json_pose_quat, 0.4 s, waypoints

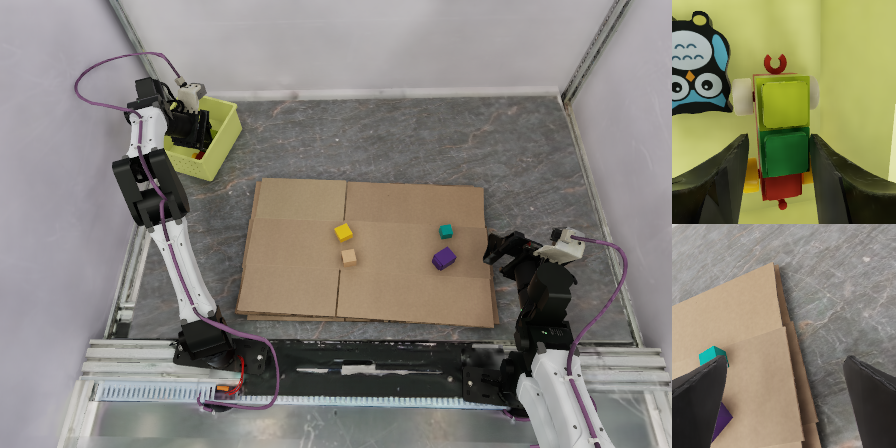R 275 -288 117, 97 -1 -24, -10 -92 -38, 85. L 525 473 45, 53 -30 -79, -25 -95 19, 43. Camera -166 -6 977, 46 10 -88, 13 -99 -4
{"right": {"position": [0.275, -0.288, 0.117], "rotation": [0.120, -0.772, 0.159, -0.604], "gripper": 0.085}, "left": {"position": [0.525, 0.473, 0.045], "rotation": [0.130, 0.942, -0.092, 0.295], "gripper": 0.043}}

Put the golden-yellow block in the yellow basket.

{"left": {"position": [0.505, 0.475, 0.157], "rotation": [0.113, 0.930, -0.097, 0.336], "gripper": 0.044}}
